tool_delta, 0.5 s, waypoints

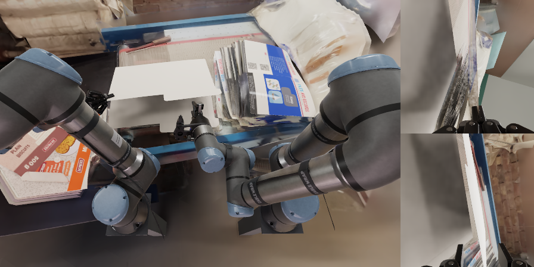R -24 728 507, -19 39 90, 11 -90 41, 43. L -402 784 610, 82 13 55, -5 -95 30, 3. Camera 941, 0 88 47, 100 0 0

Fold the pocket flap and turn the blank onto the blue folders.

R544468549495510478501 L488521519501505495498
